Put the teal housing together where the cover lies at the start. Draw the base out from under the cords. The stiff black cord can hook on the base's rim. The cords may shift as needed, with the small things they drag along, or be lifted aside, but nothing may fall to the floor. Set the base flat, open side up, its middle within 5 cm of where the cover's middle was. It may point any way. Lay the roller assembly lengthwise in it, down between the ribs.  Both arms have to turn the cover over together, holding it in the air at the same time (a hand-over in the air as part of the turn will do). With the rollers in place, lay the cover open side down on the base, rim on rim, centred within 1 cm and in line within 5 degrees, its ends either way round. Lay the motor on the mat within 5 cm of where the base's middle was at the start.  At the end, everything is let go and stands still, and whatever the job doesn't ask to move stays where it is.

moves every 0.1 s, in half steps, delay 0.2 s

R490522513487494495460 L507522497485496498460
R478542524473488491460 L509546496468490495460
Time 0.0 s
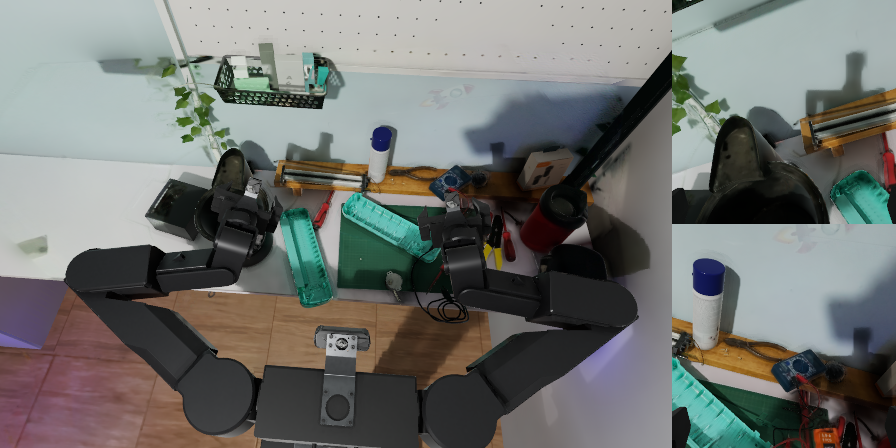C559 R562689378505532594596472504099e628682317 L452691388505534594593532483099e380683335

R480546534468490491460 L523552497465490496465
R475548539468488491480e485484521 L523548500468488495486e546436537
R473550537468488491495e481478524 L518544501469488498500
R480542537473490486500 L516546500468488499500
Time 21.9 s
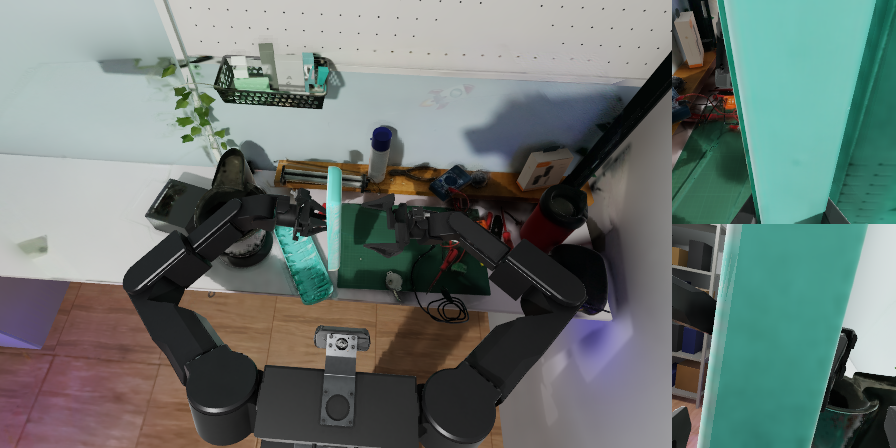C559 R516705375403475498502485599098e619701330 L502713380597523495495500400025e390714344

R472484469481500512500 L504498500
R465496472492494505500
R466500487496496502500
R466498487496494502500
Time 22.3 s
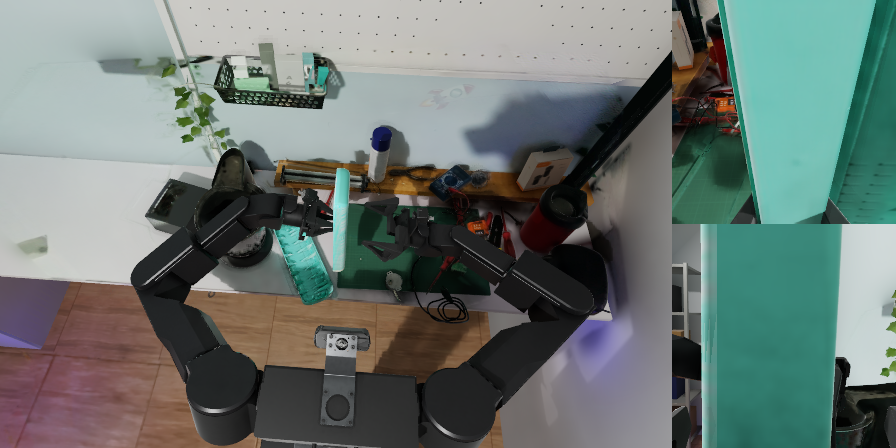C559 R515701373406467508510497599098e622702327 L504714380597524493493500400025e393715346

R466498482496494502500
R470498484495494501500
R468500483495492501500
R467498485496494502500
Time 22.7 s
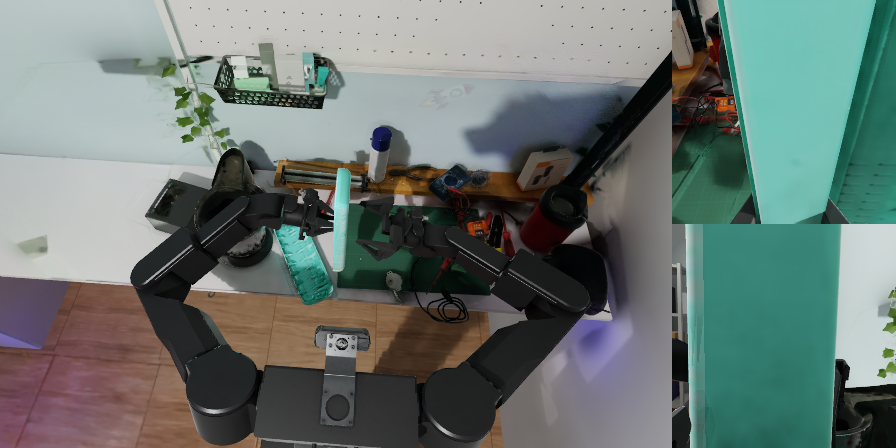C559 R512701373406467509511498599098e620703329 L504714380597525493493500400025e393714346

R474498485498494503500
R482498483497494501500
R485500486
R486498485497494501500
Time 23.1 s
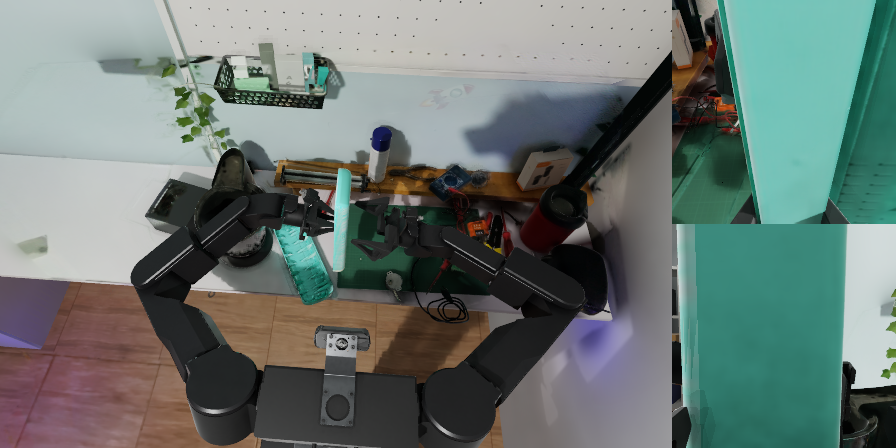C559 R509701373406466509510498599098e619703330 L504714380597525493492500400025e393714346

R487498487499494502500
R487498487499494502500
R487498490
R492498493
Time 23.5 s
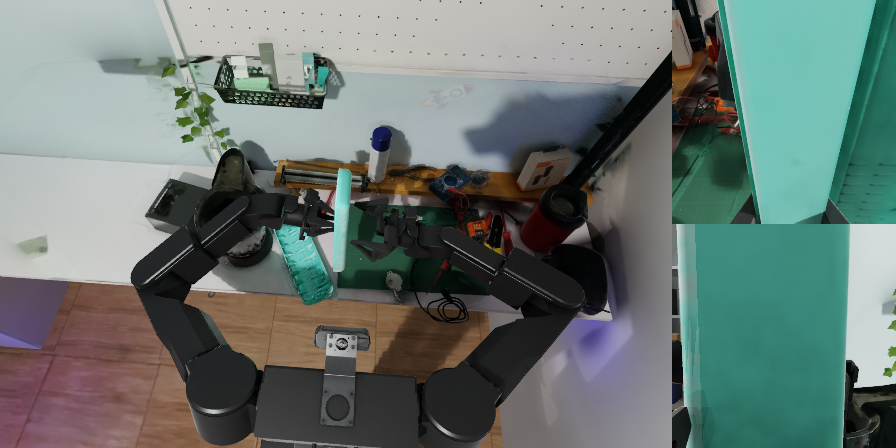C559 R508701373406466509509499600098e619703331 L504714380597525493492500400025e393714346

R498496496
hold
hold
hold
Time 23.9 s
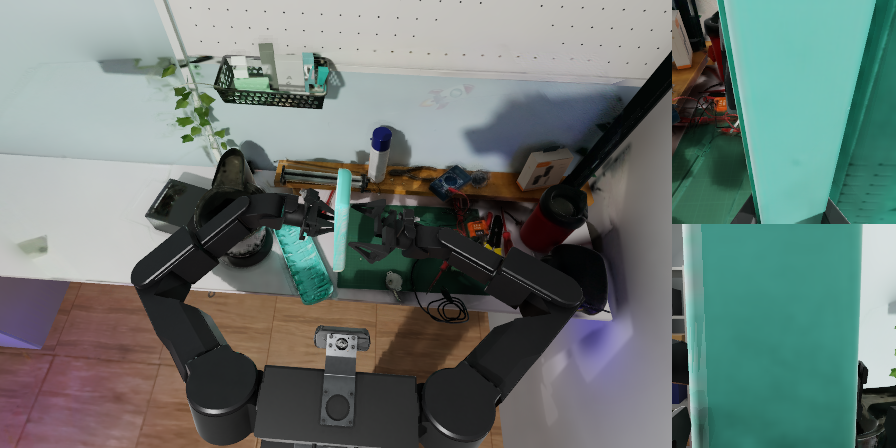C559 R507701372406466508508499600098e618703331 L505714380597525493492500400025e393714346

R496500495499500502500
R492500490
R487500487499500502500
R486502489
R485504494
R485506498
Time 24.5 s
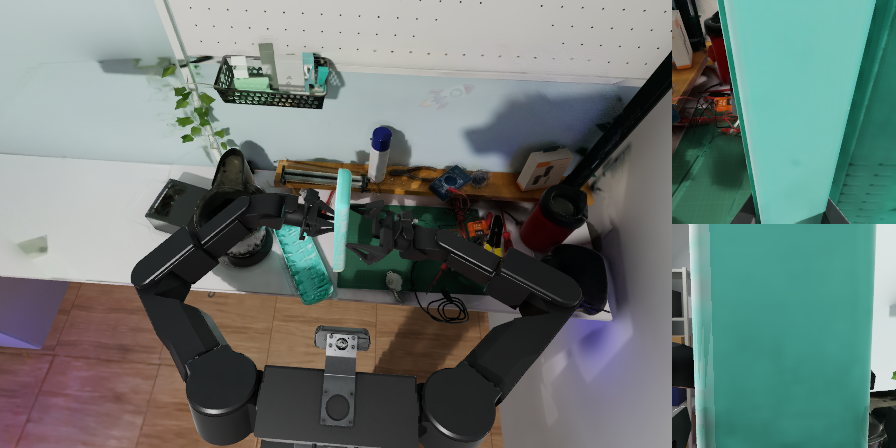C559 R505700370407465508508499600098e617703332 L505714380597525493492500400025e393714346

R490506501
R488506500
R489506503
R490506501
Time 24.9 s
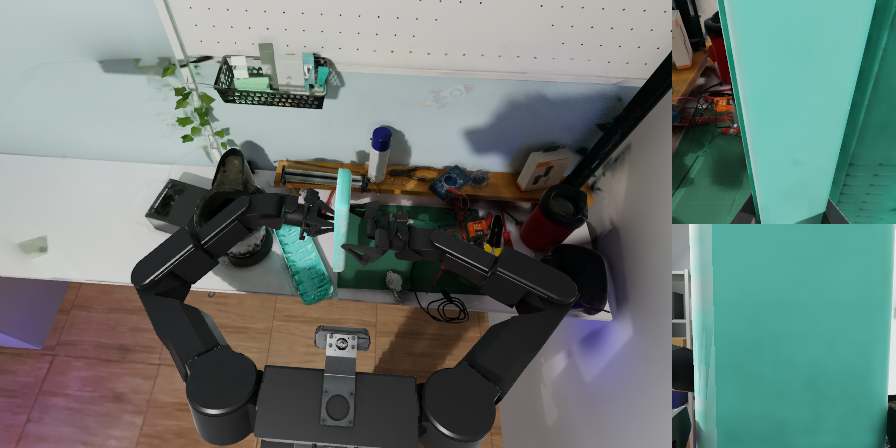C559 R503700370407465507508499600098e616704333 L505714380597525493492500400025e393714346

R496506500
R500506500
R500506500
R500506500
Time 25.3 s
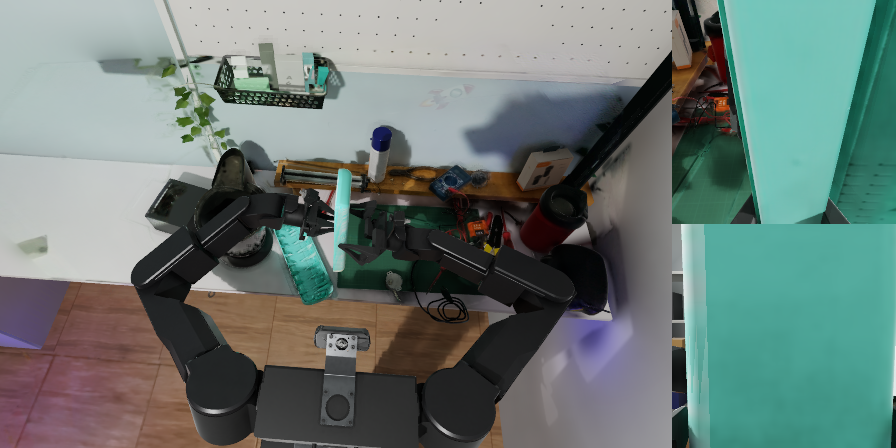C559 R502700370407465507508499600098e615704334 L505714380597525493492500400025e393714346

R500506500
R500506500
hold
hold
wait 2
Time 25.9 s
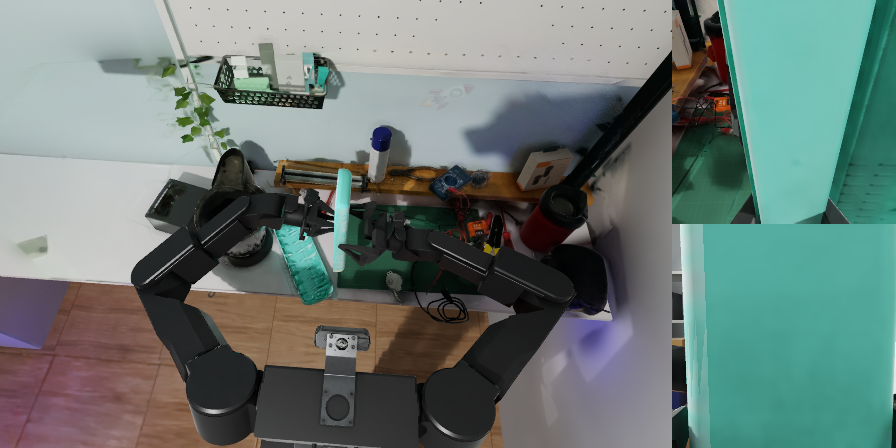C559 R502701370407465508508500600098e615705334 L505714380597525493492500400025e393714346

R500500500500500500485
R500500500500500500485
R500500500499500502488
R500500500500500500488
R500500500500500500488
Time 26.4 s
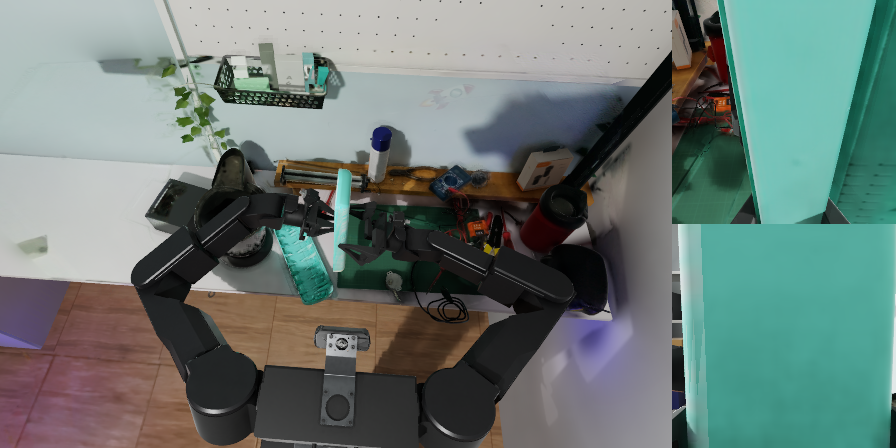C559 R502701370407465508508500600097e615705334 L505714379597525493492500400025e393714346

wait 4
L500500500500500500526
L500500500501498498526
L498500499501500498523
L498502499500500500505
hold
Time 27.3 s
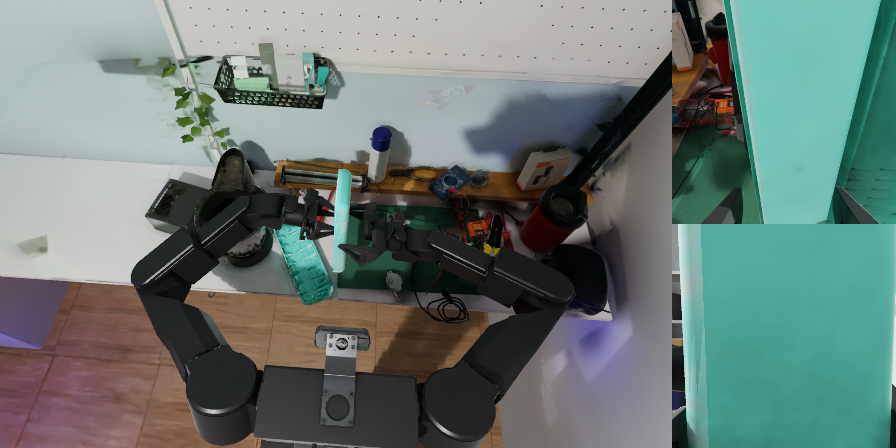C559 R502701370407465508508500600097e615705334 L505714380597524493493501400049e393714346

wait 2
L469496500
L440486504
L429486514
R524500498 L429488537505492508526
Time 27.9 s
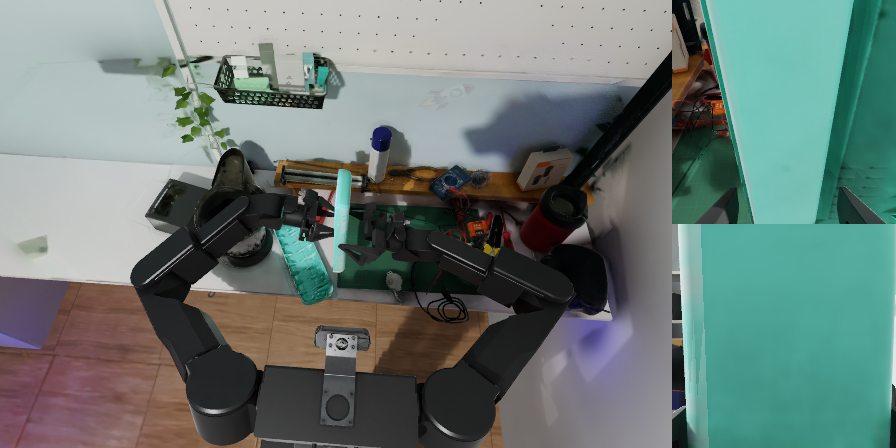C559 R502701370407465508508500600097e616705334 L501713378597523490489500401049e392713345

R549500496 L435488547508492514526
R554502504 L446484547507490511515
R565508513493514489490 L461498561512488519500
R568512510485516482490 L480516572516490528500
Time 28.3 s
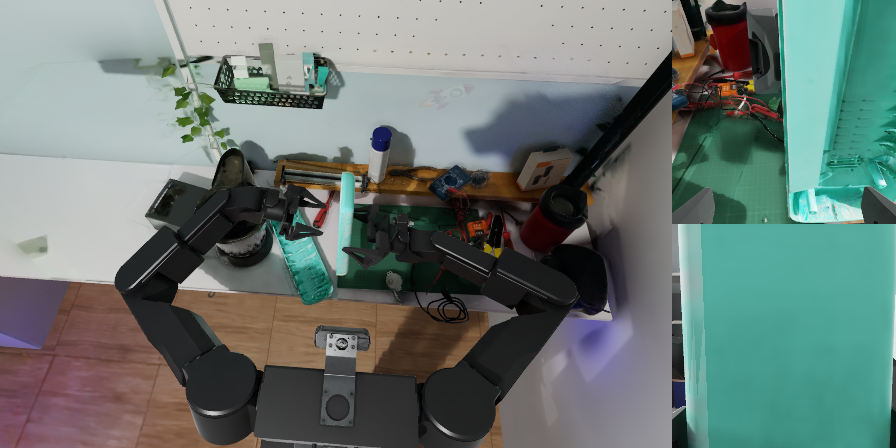C559 R507701369407465507507501600097e619703330 L490711384595530494493504400074e388708343

R555504502494512487490 L492506556510492518500
R536500505494512487490 L504506551510494518500
R521508503487514478490 L500526563514494527500
R520500498493510484490 L503510550510496518500
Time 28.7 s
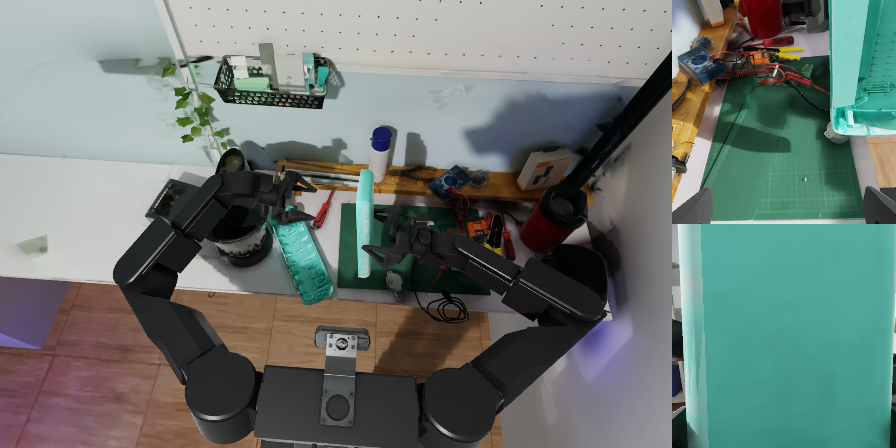C559 R516704371405476517516509598097e625699322 L487714394589546502496512401075e389704345

R528498500492512486490 L507510551510494518500
R524508507484516479490 L501528561514492527500
R523500500493512484490 L508518549509494517500
R523498500492510486490 L514516548509496517500
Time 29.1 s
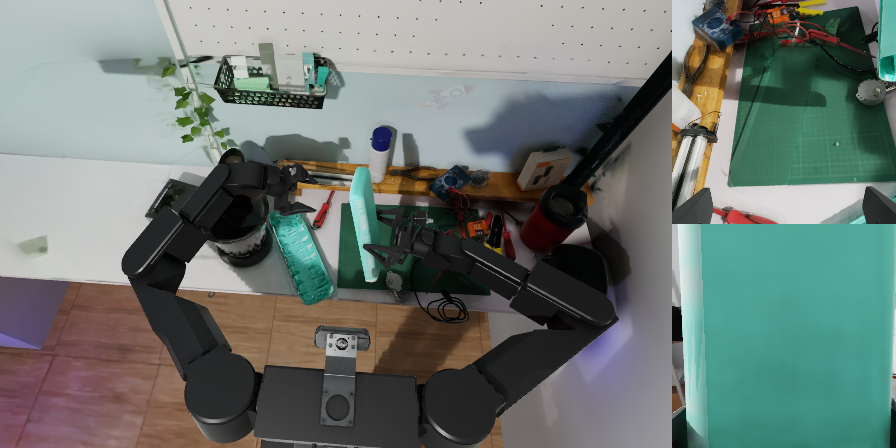C559 R518707372404492528526517595097e628696319 L487719405580559511498522402075e395701350

R523506504486514480490 L506530560514494527500
R526500504493512484490 L512522551509494520500
R525498501492512486490 L517522545509496517500
R525506505486516480490 L510534557513492524500
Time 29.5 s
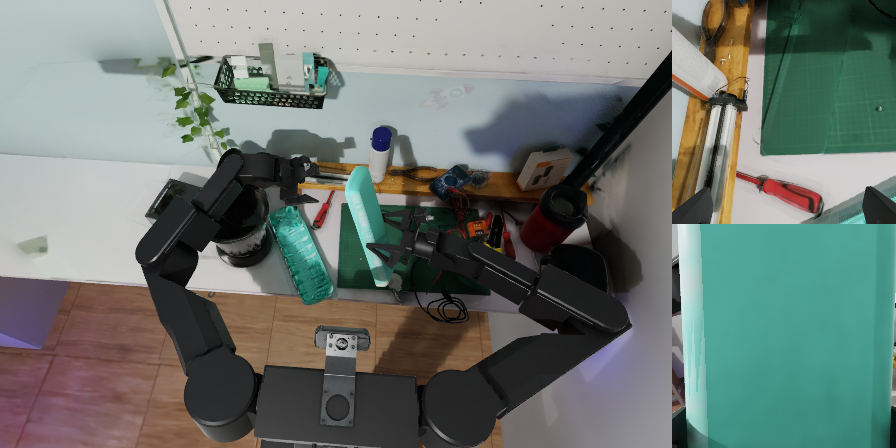C559 R522709372407505535535521591097e630692315 L490724414571568518497529404075e402700355

R522500502491512483490 L514528548509494520500
R523496500492510486490 L520526545510496518500
R526504504488514481490 L513532557513492524500
R525502505491514483490 L514530548509494520500
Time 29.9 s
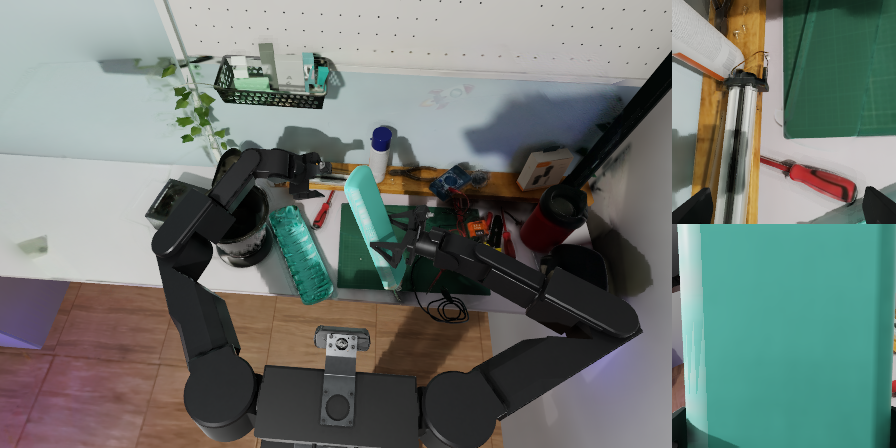C559 R525712373411520541545525586097e631688312 L491731424558577528495537407075e410698360

R522498502492512486490 L521528547511496521500
R524506503488514481490 L515532558513494524500
R523500504491512483490 L515528549509494520500
R524500503490514482490 L509512524504496509500
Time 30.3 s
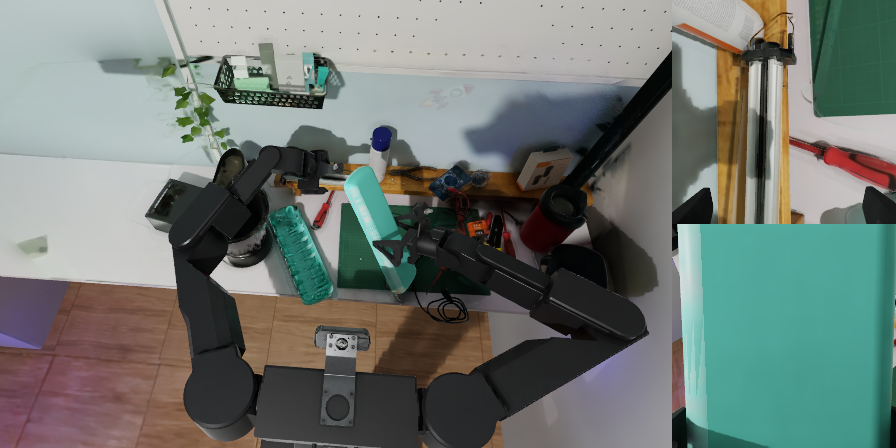C559 R529715374419537547557526578097e632685311 L494738434544582537491544411075e419697364

R529508506484518479490e500486496 L496500511
R527508505484516476490e497484501 L491496507
R525506505484516476490 L489496507
R518498509488516477490 L490496506
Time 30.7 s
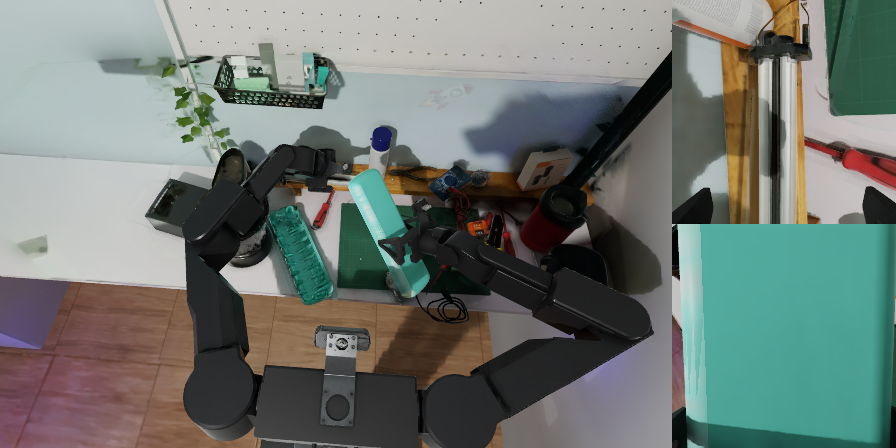C559 R535720375433556549570526566097e631682311 L497740436541583538490545411075e425696366

R516504505487514476490 L490496506
R517510503482514475490 L492498505
R522510506482516475490 L491500504
R520508510485516475490 L493502503
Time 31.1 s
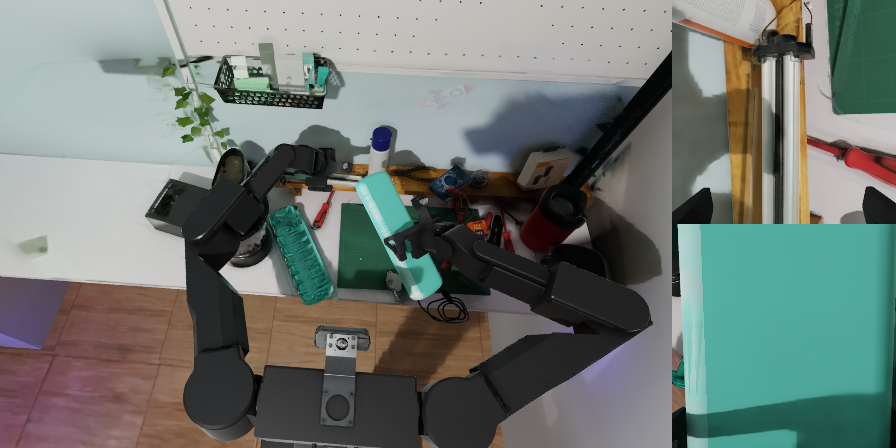C559 R540722376451573548582520554097e628677314 L497739436541583538490546411075e425696366

R523510512485518475490
R513502510492510486490
R515500514493510489490
R526504515489514484490
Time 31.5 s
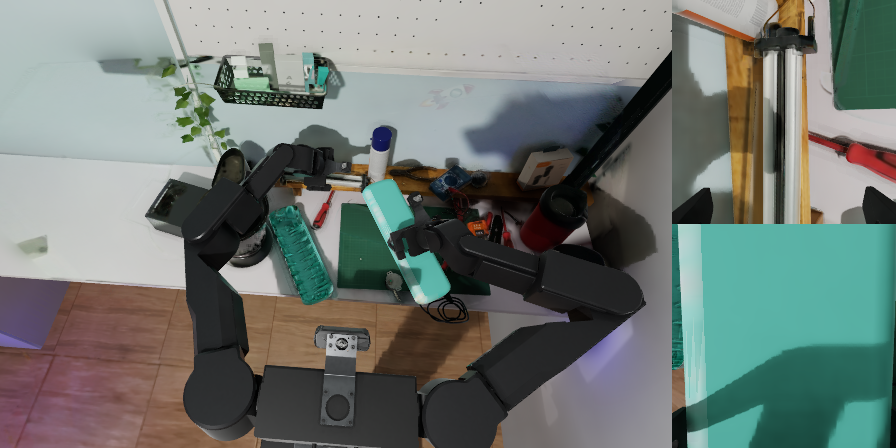C559 R543725376467585542589512545097e624672320 L496740437540583539491546411075e424696366

R519500518491512483490
R511494516498508492490
R514496515498510492490
R520498514494512490490
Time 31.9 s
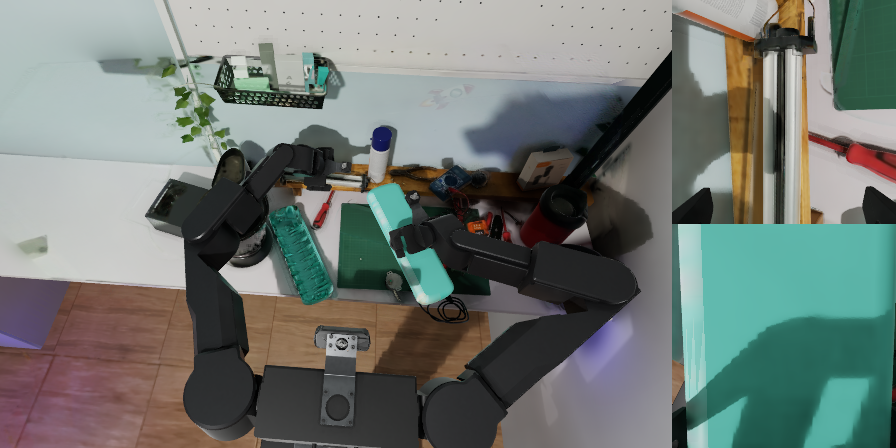C559 R545727376477590537592507539097e620669323 L496740437540583539491546411075e424696366

R516498516494510487490
R518498517494512487490
R513496517498510492490
R508492514502504497490
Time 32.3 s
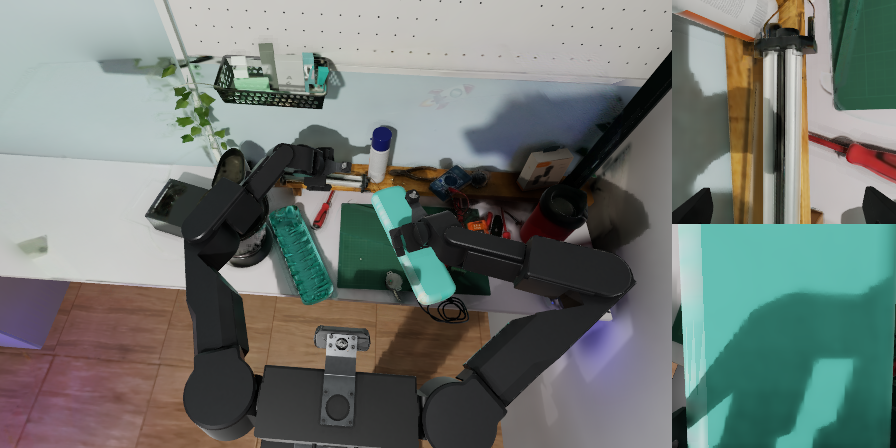C559 R548730377487594532595502532097e618667326 L496740437540583539491546411075e424696366

R509490512
R509490512
R509488512
R509488512
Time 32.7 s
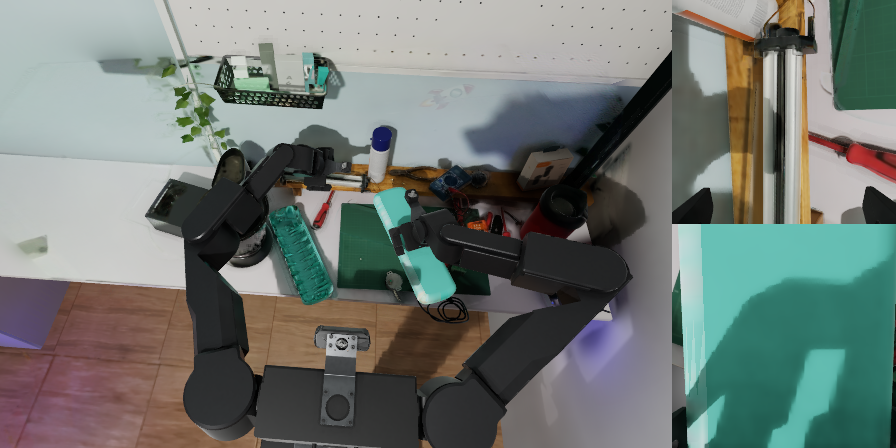C559 R548730377489594531595501532097e616665327 L496740437540583539491546411075e424696366

R507492509
R504498505
hold
hold
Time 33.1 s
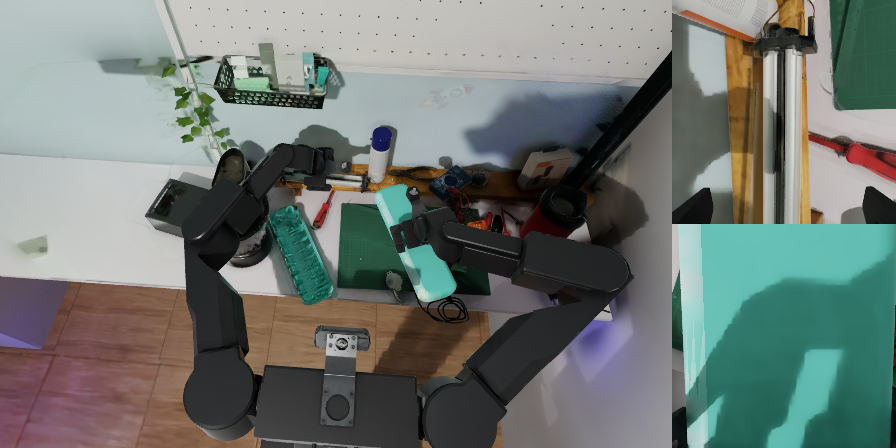C559 R549729378489594532595501531097e616665327 L496740437540583539491546411075e425696366

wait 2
L494520510501494514500
L487540522501486529500
L493550524499484532500
L508550518500488531500
L503548523502488532500
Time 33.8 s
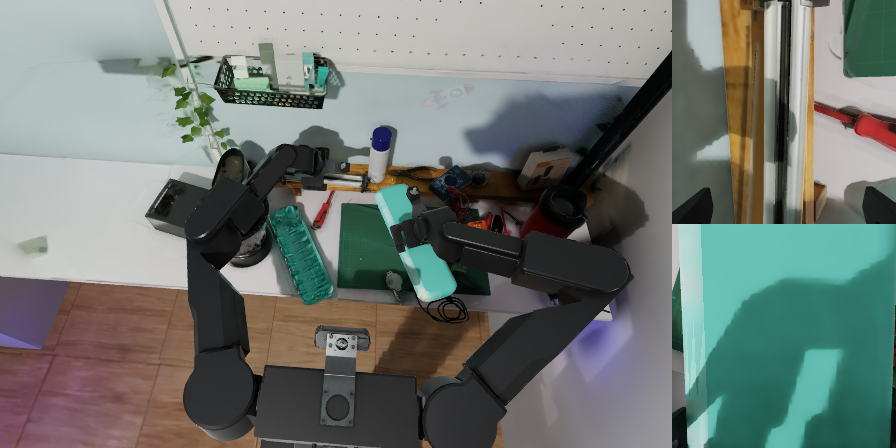C559 R549729378489594532595501530097e616665327 L491746441522588542492545411075e429695367

L493550524499486532500
L496548523499488525500
L501542522500492516500
L499536518500492512500
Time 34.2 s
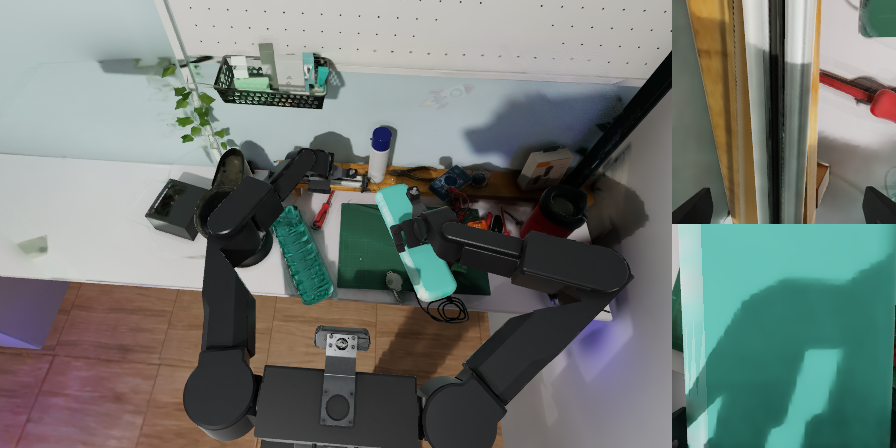C559 R549729378489594532595501530097e616665327 L489756446499590545490544411075e441695369

L497530512499494509500
L503528507499498506500
L505526503
L507524500
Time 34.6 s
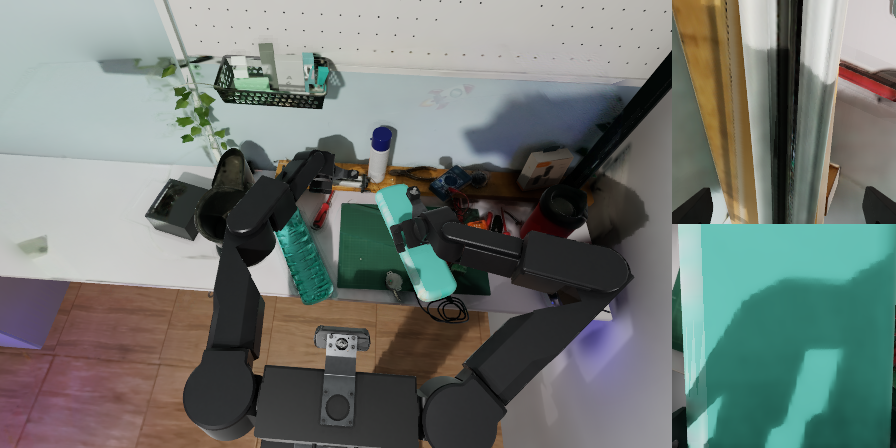C559 R549729378489594532595501530097e616665327 L487761450492589545491545411075e450695369

L507526500
L507526500
L510526499
L511522497
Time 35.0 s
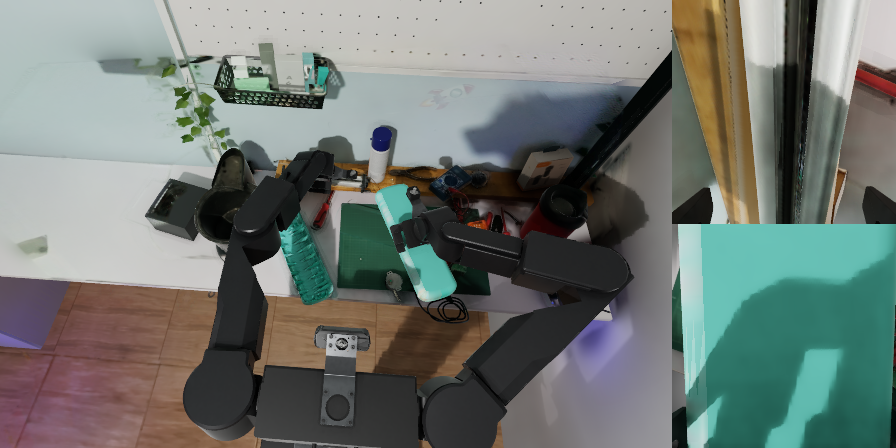C559 R549729378489594532595501530097e616665327 L487763452491588546491545411075e454695369

L510518494
L510516492
L512514491
L512514491
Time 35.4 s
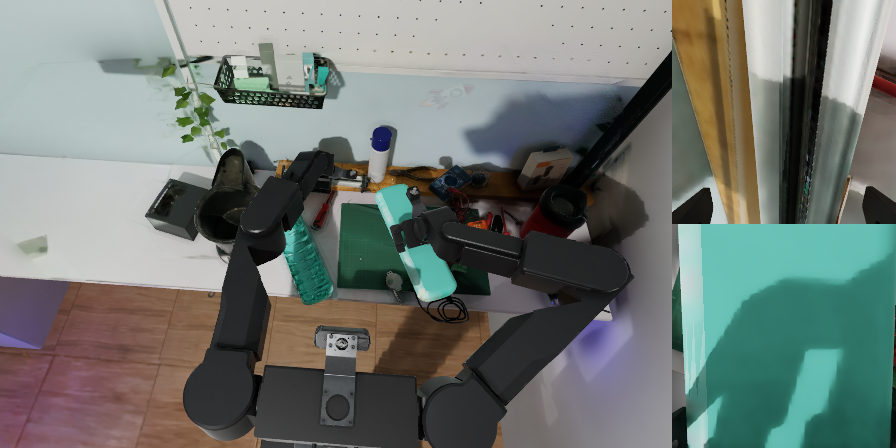C559 R549729378489594532595501530097e616665327 L487764453491588546491545411075e456695369

L513514489
L512514491
L510514492
L509512493
L504504498
